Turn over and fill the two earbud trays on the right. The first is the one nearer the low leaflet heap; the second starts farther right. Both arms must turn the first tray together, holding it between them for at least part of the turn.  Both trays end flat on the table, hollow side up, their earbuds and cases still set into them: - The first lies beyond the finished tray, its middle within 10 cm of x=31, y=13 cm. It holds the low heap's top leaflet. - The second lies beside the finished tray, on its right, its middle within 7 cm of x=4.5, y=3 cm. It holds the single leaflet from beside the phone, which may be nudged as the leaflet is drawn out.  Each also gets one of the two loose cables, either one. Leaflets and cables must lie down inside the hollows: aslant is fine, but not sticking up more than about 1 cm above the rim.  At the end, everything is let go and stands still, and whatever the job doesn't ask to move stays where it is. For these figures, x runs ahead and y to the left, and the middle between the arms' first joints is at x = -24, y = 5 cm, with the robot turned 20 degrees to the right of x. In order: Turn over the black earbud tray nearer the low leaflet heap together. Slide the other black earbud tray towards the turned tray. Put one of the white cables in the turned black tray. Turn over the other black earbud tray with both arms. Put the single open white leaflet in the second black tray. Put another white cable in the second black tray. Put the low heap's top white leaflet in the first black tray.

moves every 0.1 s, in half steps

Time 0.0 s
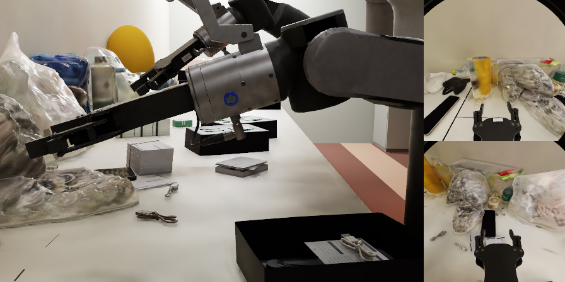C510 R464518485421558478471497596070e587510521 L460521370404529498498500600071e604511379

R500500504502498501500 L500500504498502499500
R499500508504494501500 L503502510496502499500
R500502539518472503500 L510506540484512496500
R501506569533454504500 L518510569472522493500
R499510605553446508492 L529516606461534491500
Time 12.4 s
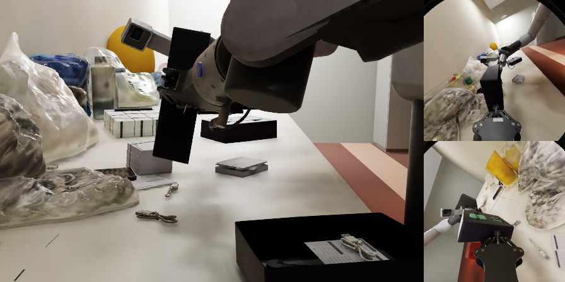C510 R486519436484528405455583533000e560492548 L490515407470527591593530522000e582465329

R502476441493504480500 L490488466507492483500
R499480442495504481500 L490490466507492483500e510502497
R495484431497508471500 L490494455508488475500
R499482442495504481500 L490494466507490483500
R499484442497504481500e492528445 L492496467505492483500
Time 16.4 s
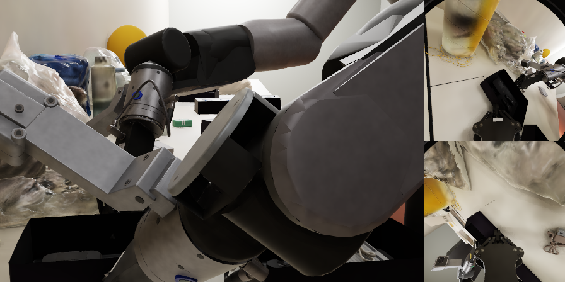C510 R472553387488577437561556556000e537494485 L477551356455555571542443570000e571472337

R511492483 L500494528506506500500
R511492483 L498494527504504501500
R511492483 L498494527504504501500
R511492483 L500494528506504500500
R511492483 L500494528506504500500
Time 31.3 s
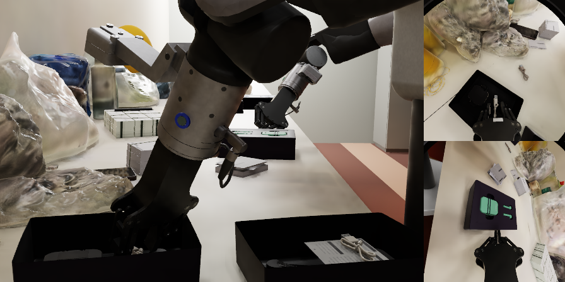C510 R525550545444565448421439509000e627473549 L481550375463585537569499572033e579465330

L501458509500506504500
L505430519502514507500
L511422549503538519500
L520432575504558527500
L533462595505570532495
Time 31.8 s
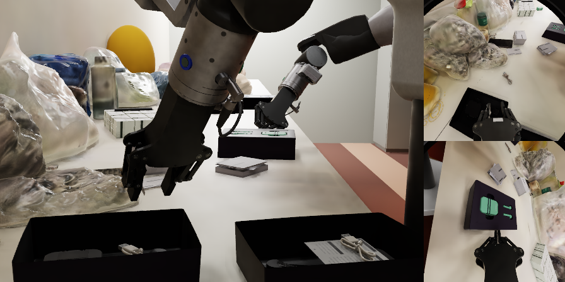C510 R525550545444565448421439509000e627473549 L484536387464579550588510547032e581461328

L536484600506574535495
L540502606506576533500
L538508605506574533500
L538508610508574535490e462540530
L539508612509574538490e457544537
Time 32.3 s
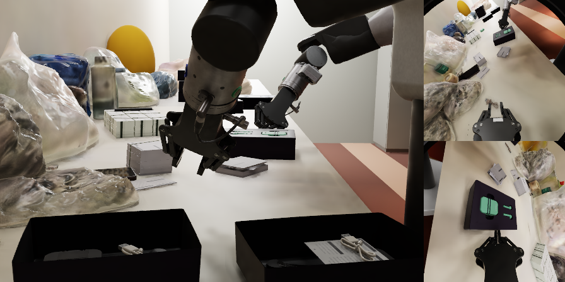C510 R525550545444565448421439509000e627473549 L494536414484566573590541483023e574466333

L539504619509572542494
L538504621508572544500
L541504626508570546490
L539504629508568550490
L540504632508562550493
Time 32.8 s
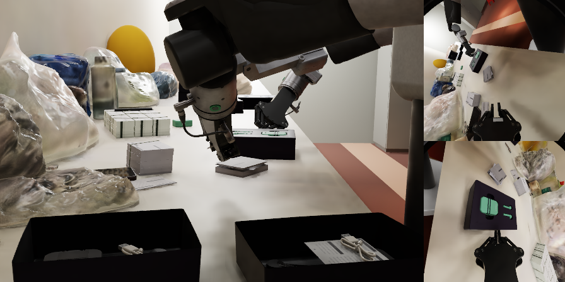C510 R525550545444565448421439509000e627473549 L504538444506560579538572442010e561475347

L539506634509556549500
L539504634507548548491
L539504636507542548492
L541504637503536546500
L541504637501530546500
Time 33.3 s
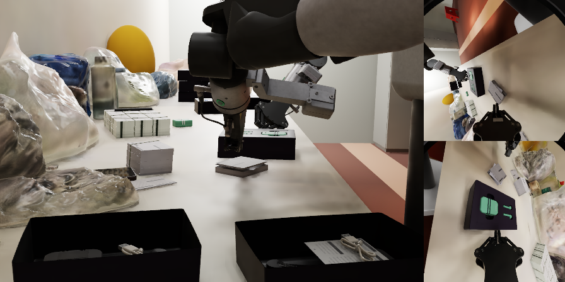C510 R525550545444565448421439509000e627473549 L512542477508563577479577439000e553484364

L545510636499526540500
L546516634497522535500
L537522614496514526500
L527526590498510516500
L516528562496506509500
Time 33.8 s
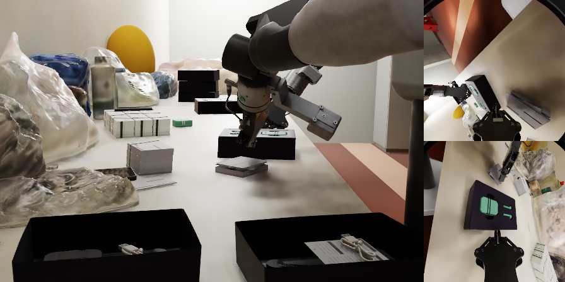C510 R525550545444565448421439509000e627473549 L520547504503567575452567442000e549488383

L511526548
L506518528
L505510515
L500504506
hold
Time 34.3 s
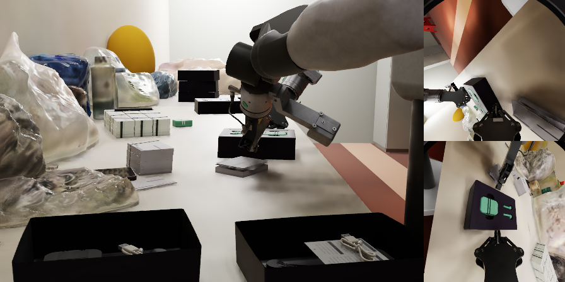C510 R525550545444565448421439509000e627473549 L521550510503567574452566442000e548488389

hold
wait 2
R499498502 L503500510
R498498499 L506500522501500503500
R497498490 L508500529
R497498481 L506502528
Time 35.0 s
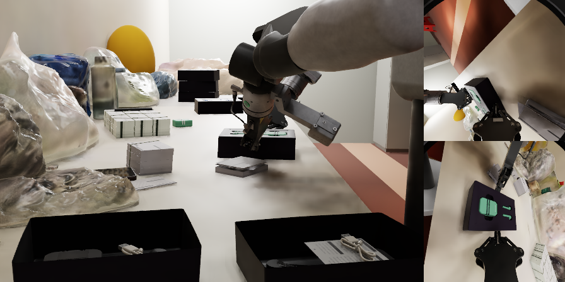C510 R525550545444565449421439509000e627473549 L522550513502567574451565443000e548489392

R498500482 L503500520
R501498481 L507496520
R500490474493494497500 L509484510506500496500
R500484468487492495500 L511474500511498494500
R498474456483490493500 L509462488518496488500
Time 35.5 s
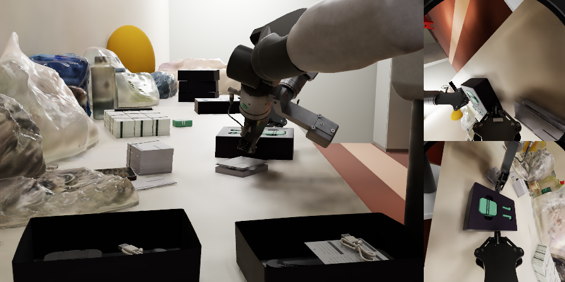C510 R524548542446565446419442512000e626471551 L520551512501567575454566441000e549489390

R497468454480490490500 L508450484524494484500
R495462442475490486500 L504444474525492480500
R496458434474490485500 L504442467526490478500
R498460430472490484500 L504444463527488476500
R498462430471492482500e464470535 L508446462527486476500
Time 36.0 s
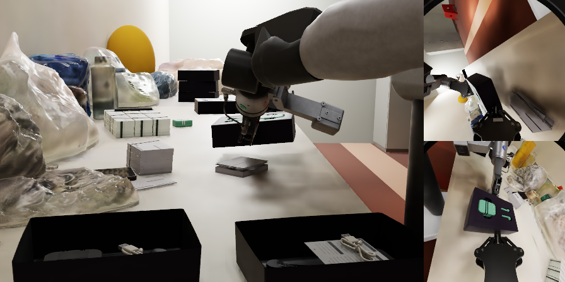C510 R523540532455558432413455519000e620465559 L518542502502553585470581450000e553491378

R497466432472492483500 L509450461523486475500
R501470434472492483500 L509452461523486475500
R501474434473494481500 L507454460523486475500
R501478438477494482500 L510460463520486476500
R501482455485494490500 L509470478512492485500
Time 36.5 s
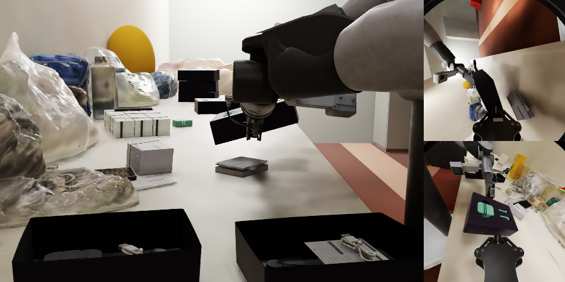C510 R521533518465547419406476526000e612461565 L518534489499539592497592461000e563492364

R500486461487496490500 L508474484511494487500
R500486461485498488500 L508474484512494485500
R500486461487496490500 L510478485510494487500
R500486468490496494500 L511480489508496490500
R501490475493496495500 L510482496507498492500
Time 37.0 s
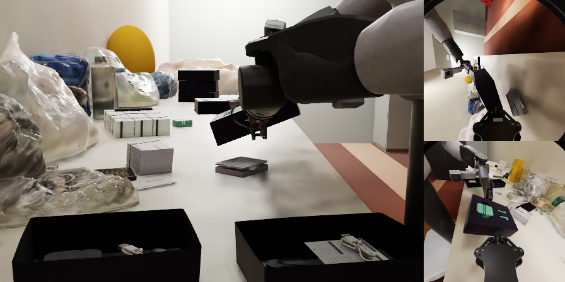C510 R521531512469543415405487528000e608461566 L518532483497534594509594466000e567492359

R503490477493496495500 L510482497507498492500
R503490475491496494500 L508482497507498492500
R501490475491496494500 L509482495507498492500
R501492475491498494500 L509482495507498492500
R501492481495498496500 L511482500504498495500
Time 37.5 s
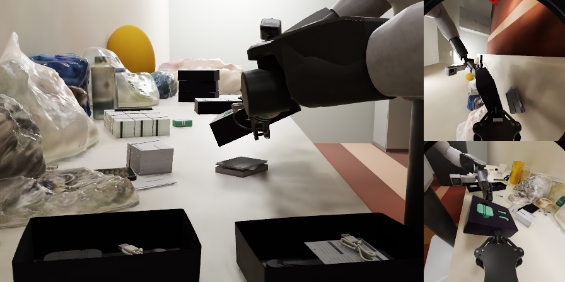C510 R521530508472540413404494528000e606461567 L518531480495532595516594470000e569492356

R503494488e489488506 L511486504
R502492490e491488507 L510486508
R504494491 L507488509
R504494491 L507488509
R504494491 L507488509
R502494490 L507486509
R502494490 L507488509
R502494490 L507488509
R502494490 L507488509
R502494490 L507488509
R502494490 L507488509
R502494490 L507488509
R501490477492498493500 L509482495507498492500
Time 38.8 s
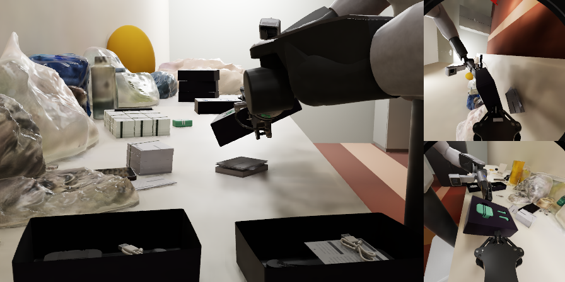C510 R520530508472539412404496529000e605460568 L519530479494531595518594470000e570492355

R500486461486498486500 L507478481511494483500
R502484445481496477500 L510478465512488475500
R502482434479498472500 L512478458513484468500
R501480432479498470500 L514478454511484466500
R502480434480498468500 L513478456511486468500
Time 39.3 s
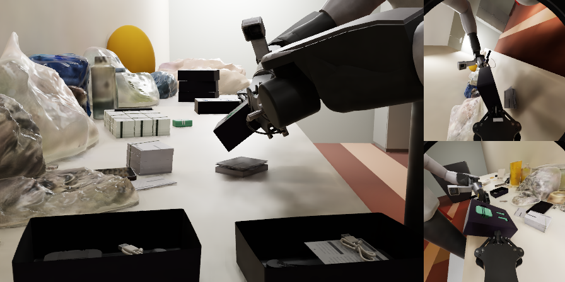C510 R520527496478531407407523529000e598460570 L519527467488525596545588482000e578489347

R502482436483498467500 L512478458509486467500
R503484439485498468500 L512480458509486467500
R502484441485500468500 L512482459509486467500
R501484442487502467500 L511484461508486464500
R502486445487504467500 L510486465508488464500
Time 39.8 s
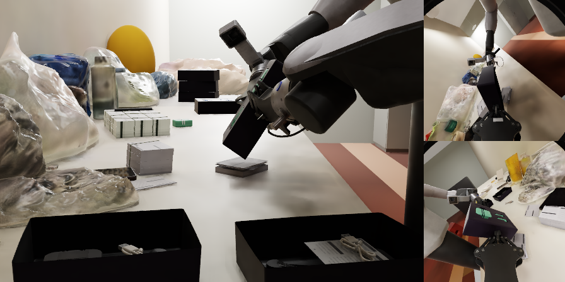C510 R519525483484526405421554528000e591461571 L520525455481524595572569496000e586483339

R504488446489506468500 L507486466507490466500
R505490448490508466500 L504488467505490465500
R505490450490510466500 L500488468505490465500
R504492452492512467500 L497488469503492465500
R506494453492512467500 L495488468503492465500
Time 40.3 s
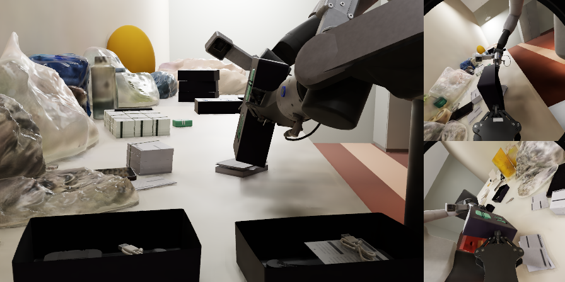C510 R518525473480525405445577532000e590464570 L519525445480529594591540507000e590478334

R507496455492514467500 L495490470501490466500e513486488
R505496455494516467500 L497494471499492465500
R505496455494516467500 L500494472499492465500
R508496454494516467500 L500496472498490467500
R510498454494516467500e527532481 L504496474496488466500
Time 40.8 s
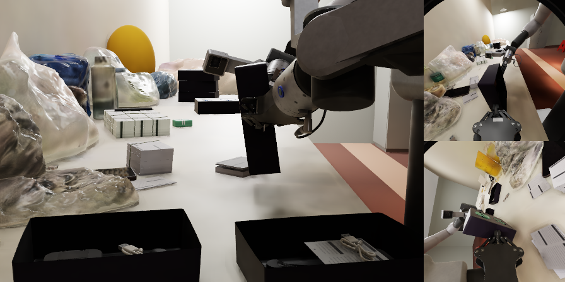C510 R518527465474529408474590536000e593469568 L517526436481537591598512516000e592474331

R510498454493516469500e528534479 L508498473494488465500
R510496454495516470500 L515498474494488467500
R512496453497514469500 L517498472493488469500
R517498451497512469500 L522500472490486470500
R518498449497510471500 L524500471488486470500
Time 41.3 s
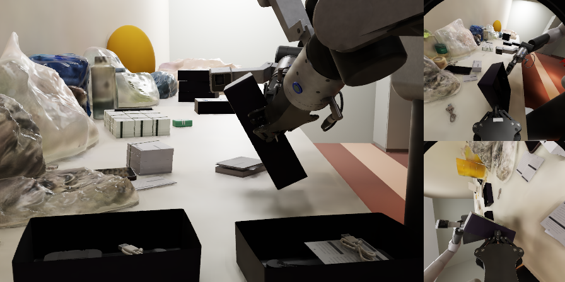C510 R520531455470539413510592538000e598477562 L520529425482553583593481532000e596467327

R517502451498510471500 L528502472488486470500
R515502450501510470500 L527504474488486470500
R517508451503510471500 L531512476488488470500
R517512453505510472500e505548461 L529516475488490471500
R516522455509512471500e503552454 L528526479487496469500
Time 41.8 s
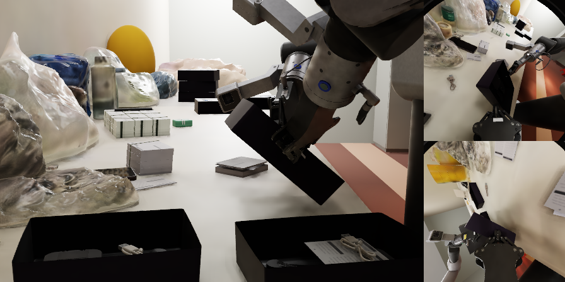C510 R524537446473553420539582542000e598486556 L527535415490568572579462548000e598462325

R513528456511512472500 L524532482485498468500
R509512467505506483500 L512518496492500482500
R506512474503504488500 L506518507496504488500
R508524480508504486500 L509524510495508485500
R510526480508502486500 L509524510495508485500
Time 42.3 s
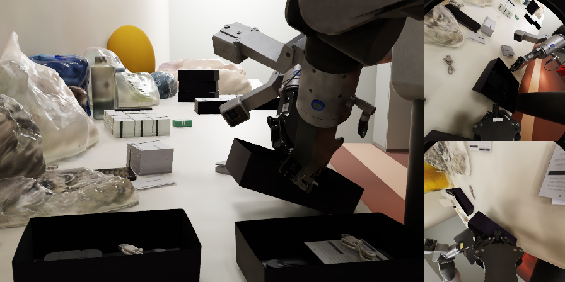C510 R526545442477565428554570546000e597494548 L530544411503577563572454552000e593465327

R507516481504502489500 L504516512498506488500
R508510484503500493500 L505506515501504492500
R508506486502500494500 L502504516502506494500
R507506488500500494500 L502504516501506496500
R507508488500500494500 L502504516501506496500
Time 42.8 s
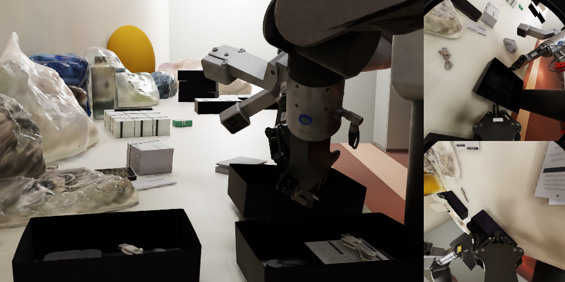C510 R526549441480571432559564549000e595498545 L531549410510579560570452552000e588468329

R507508488500500494500 L504504517502506494500
R507508488501500496500 L502506518502506494500
R507506488501500496500 L502504518503506497500
R510504487 L502498518504504500500
R511500489 L502492516
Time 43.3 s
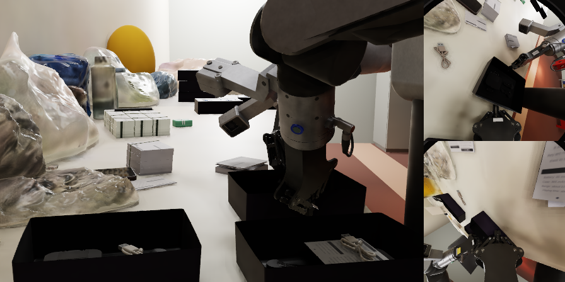C510 R525552441480573435561561550000e594499543 L531551410514580558570450552000e586470330

R513498490 L502490516
R512498492 L502492516
R512498492 L502492516
R512498492e507504492 L502490516
R512498492e507504492 L503490514
R511498489 L503492514
R510498491 L502492516
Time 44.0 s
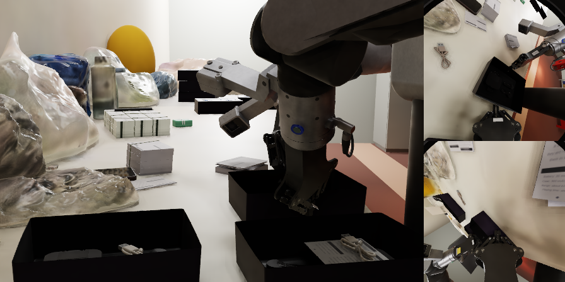C510 R525552441480573435561561550000e594499542 L531551410514580558570450551000e586469330

R510498491 L502490516
R510498491 L502490516
R510498491 L502492516
R504498501 L505494504502502501500
R497498512500500500500 L507498494500500500500
R492476525503500503514 L504472484499500502514
R489454534506498507508 L498446473499498502508
R472444532512488518516 L465432486497494512516
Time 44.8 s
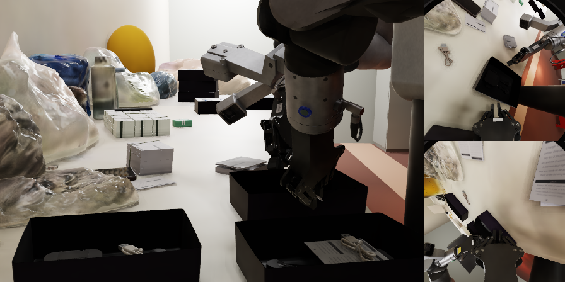C510 R524545445479574436558562553009e592497546 L531545406512581558570452553010e588467328

R458444529519482529510 L440436500493492519510
R433462529530470544521 L409456513489488528520
R418484534540460552515 L380476519484484535514
R412500536543456549523 L375482522483482536516
R411508536542456547515 L373480521485482539510e454530529
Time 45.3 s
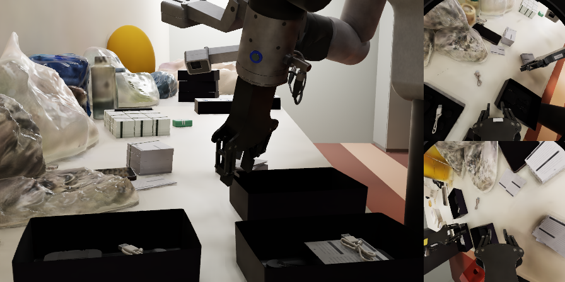C510 R506540453467580450511555582039e577494550 L504538408481587545571480568035e582470332

R411504536541458544522 L393484516485486537506e463518522
R416500533540458540515 L414488511487492533500
R408492537545456537517e433486495 L451494509492496520500
R402488541552454538510e428482491 L481498505497498507500
R414498533544462530506 L495500502
